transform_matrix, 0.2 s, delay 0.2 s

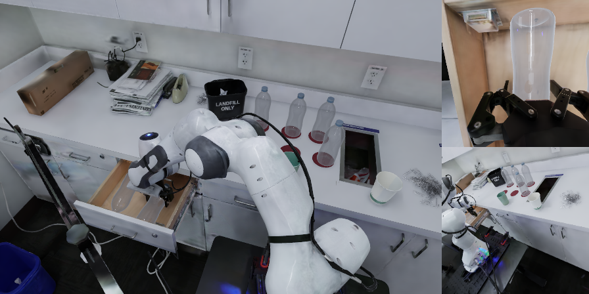R 302 578 -136, -18 -2 -98, 7 100 -3, 87. Camera -299 130 893, 69 19 -70, 27 -96 0
matrix: -0.981 0.070 -0.182 0.302 0.075 0.997 -0.017 0.578 0.180 -0.031 -0.983 -0.136; gripper: 0.087

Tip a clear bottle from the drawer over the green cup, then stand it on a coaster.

matrix: -0.981 0.070 -0.181 0.301 0.075 0.997 -0.018 0.578 0.179 -0.031 -0.983 -0.137; gripper: 0.035
